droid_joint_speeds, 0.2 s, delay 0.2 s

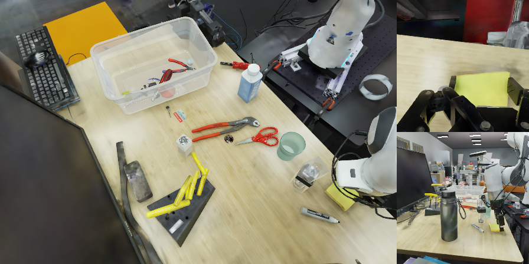R joints 45 29 -3 -128 17 150 30, 353 349 17, -21 1 -98, 7 100 0, 75. Camera 824 214 786, -30 -36 -88, -75 66 -2

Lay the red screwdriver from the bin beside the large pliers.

[-0.01, 0.00, 0.01, -0.02, -0.02, 0.03, 0.02, 0.00]
